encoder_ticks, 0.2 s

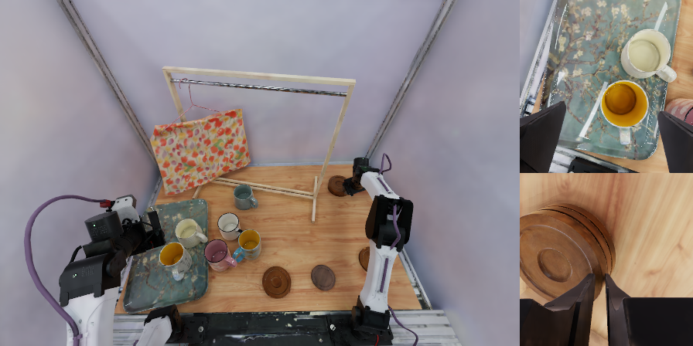R joints -12 134 110 -40 9 64, 534 -411 48, 39 -25 -89, -91 -25 -33, 12. L joints 14 50 69 -60 -2 -1, 213 364 281, 72 21 -66, 28 -96 0, 90. Camera -55 1 873, 66 1 -75, -1 -100 -3
1915,3569,3300,1590,2155,2781,12,2206,2617,2835,1361,2025,2037,90

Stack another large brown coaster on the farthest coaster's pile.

1915,3569,3300,1590,2155,2781,48,2206,2617,2835,1361,2025,2037,90
